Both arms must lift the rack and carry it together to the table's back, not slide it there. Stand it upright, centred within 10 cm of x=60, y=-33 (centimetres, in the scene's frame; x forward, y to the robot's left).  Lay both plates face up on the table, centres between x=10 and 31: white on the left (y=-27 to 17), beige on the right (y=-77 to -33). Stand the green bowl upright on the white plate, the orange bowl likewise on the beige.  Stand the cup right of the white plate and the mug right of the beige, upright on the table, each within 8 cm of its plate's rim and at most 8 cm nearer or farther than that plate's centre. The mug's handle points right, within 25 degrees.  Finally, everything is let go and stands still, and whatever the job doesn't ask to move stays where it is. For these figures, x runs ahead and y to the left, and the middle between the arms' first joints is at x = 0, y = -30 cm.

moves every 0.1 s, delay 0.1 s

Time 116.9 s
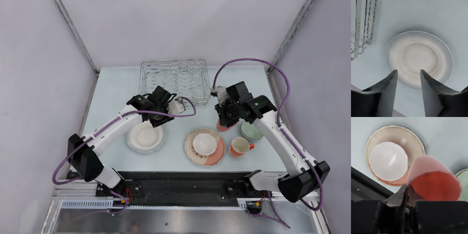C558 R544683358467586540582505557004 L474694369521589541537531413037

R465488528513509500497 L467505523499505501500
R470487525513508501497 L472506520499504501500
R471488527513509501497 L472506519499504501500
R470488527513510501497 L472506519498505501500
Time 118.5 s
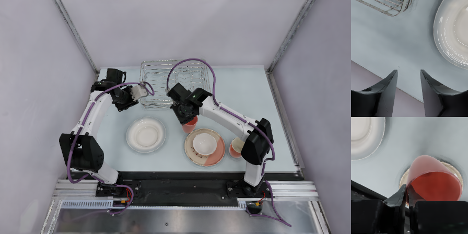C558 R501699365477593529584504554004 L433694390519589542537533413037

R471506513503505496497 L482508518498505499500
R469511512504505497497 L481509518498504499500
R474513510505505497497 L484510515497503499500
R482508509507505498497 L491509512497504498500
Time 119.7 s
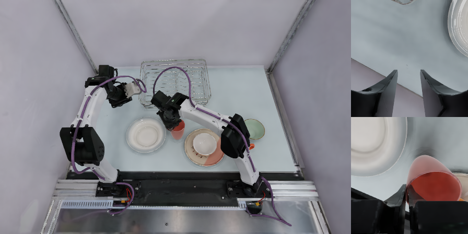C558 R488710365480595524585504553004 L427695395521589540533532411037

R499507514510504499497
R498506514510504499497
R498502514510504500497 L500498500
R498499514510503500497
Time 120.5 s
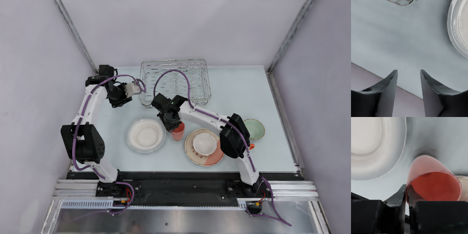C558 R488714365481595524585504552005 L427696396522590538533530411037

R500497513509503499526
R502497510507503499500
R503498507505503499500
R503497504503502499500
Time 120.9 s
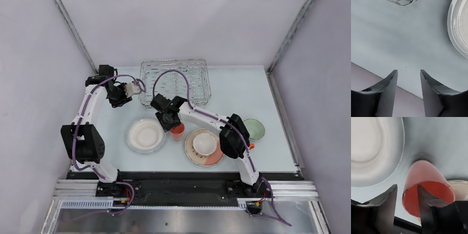C558 R487714367481594530586501551033 L427696396522590538533530411037

R502496502
R501495500
R500496499
R500496499
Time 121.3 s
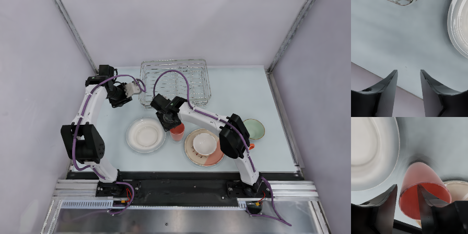C558 R487715368483593532587499550033 L427696396522590538533530411037

R500496499
R500496499
R500496499
R500496499
R500496499
R500496499
R500496499
R500496499
R499496499
R499497499
R499498500
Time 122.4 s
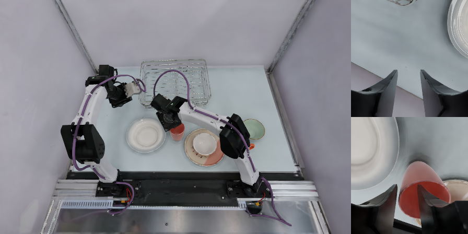C558 R488714368483593532587498550033 L427696396522590538533530411037

R498498500
R498499500
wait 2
R499493500
R499486500
R499474500
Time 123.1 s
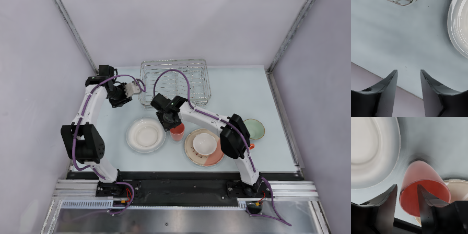C558 R487712368482593532587499550033 L427696396522590538533530411037

R501466499
R506468498
R511476496498501496500
R525492495497503493500
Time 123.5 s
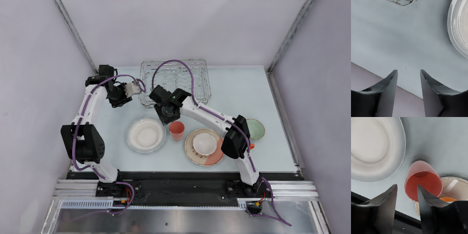C558 R485699369478591535586502550033 L427696396522590538533530411037

R535499497498505492500
R546503501500509492500
R554502505502511492500
R555502510504513492500
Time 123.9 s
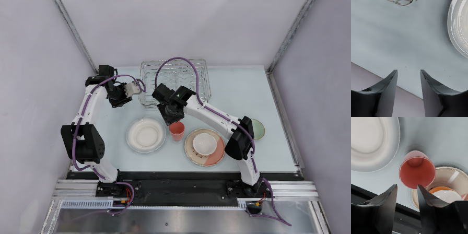C558 R494695366482592534588499548033 L427696396522590538533530411037

R554505514505514492500
R553510513505514492500
R554514513505514492500
R539513513505511493500
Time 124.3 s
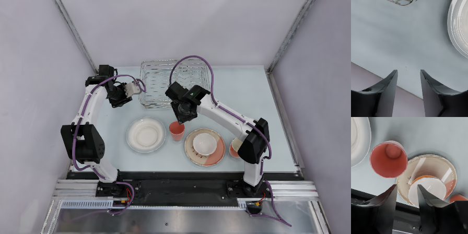C558 R508694367489592538592494539033 L427696396522590538533530411037

R538513515506511494500
R539515515506511494500
R549520514506513493500
R541516514505512494500
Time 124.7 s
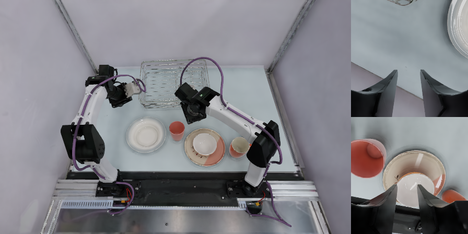C558 R520696369497591542595489530033 L427696396522590538533530411037

R539515515506511494500
R539517514506511494500
R548523513506513492500
R541519512505511493500
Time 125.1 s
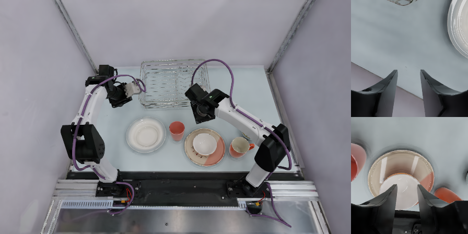C558 R531698370504589545597486521033 L427696396522590538533530411037

R540517513506510493500
R541516513506510493500
R550520512506512492500
R542517511504510492500
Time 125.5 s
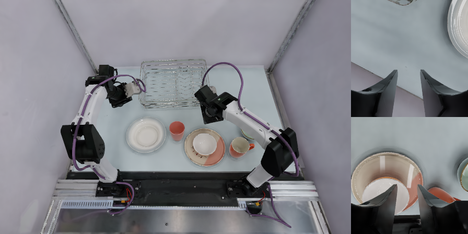C558 R540700372509587548598483512033 L427696396522590538533530411037

R542515511505509492500
R543515511505509492500
R553518510505511491500
R544515509503509491500
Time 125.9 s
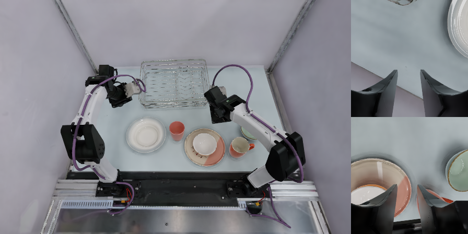C558 R553703373517585550598480501033 L427696396522590539533530411037

R542513509504508491500
R539513509504507491500
R543515507503508491500
R540513506502508492500
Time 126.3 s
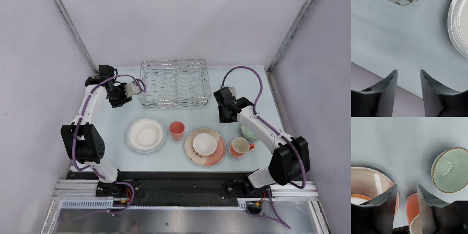C558 R562704375522583552597477494033 L427696396522590539533530411037

R533514506502506493500
R527516505501505493500
R525517503501504493500
R524516503500504493500
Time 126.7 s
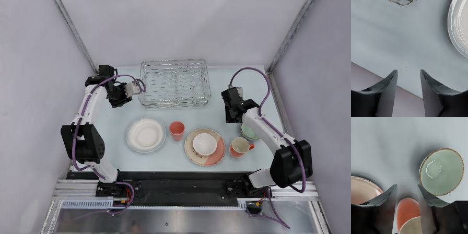C558 R570705376527581553596475488033 L427696396522590539533530411037

R522515503500504494500
R519512503500504494500
R517514502500503495500
R515517500499503495500
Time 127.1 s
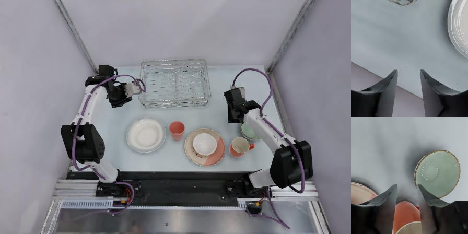C558 R572706377528580553596475487033 L427696396522590539533530411037

R516520499499503495500
R515519500499503495500
R513516500499503495500
R512512501499503495500
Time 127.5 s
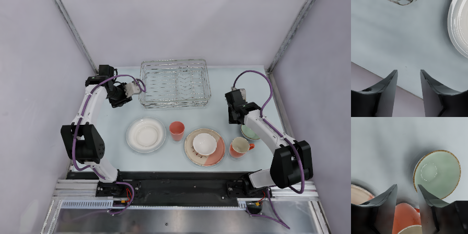C558 R573709377529580553596474486033 L427696396522590539533530411037

R511511501499503495500
R512511500499503495500
R512511500499503495500
R511511499498502496500
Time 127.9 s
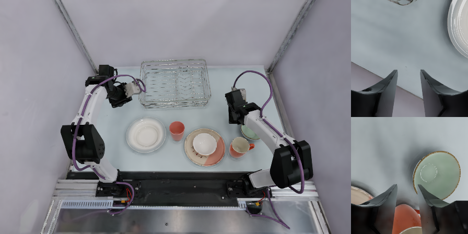C558 R574709377530579553595474486033 L427696396522590539533530411037

R508509499498502497500
R503506500
R501505500
R499504499
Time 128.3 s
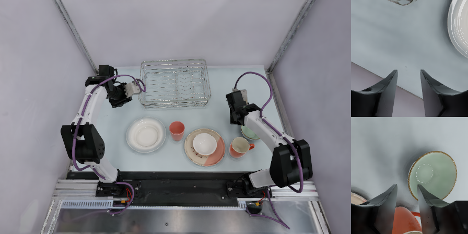C558 R577710377534578552594471484033 L427696396522590539533530411037

R499502499
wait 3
R501505499
R503508499
R506517499
